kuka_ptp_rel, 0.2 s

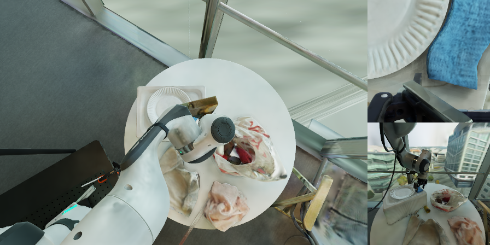R joints -9 41 18 -97 -1 140 111, 677 130 182, 3 21 -98, 96 -27 -3, 76. Camera 556 61 912, 8 15 -99, 87 -49 0

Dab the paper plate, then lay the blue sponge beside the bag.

PTP_REL {A1 0.28, A2 0.89, A3 -0.15, A4 0.37, A5 -0.37, A6 0.52, A7 0.25}
GRIP(75.5)
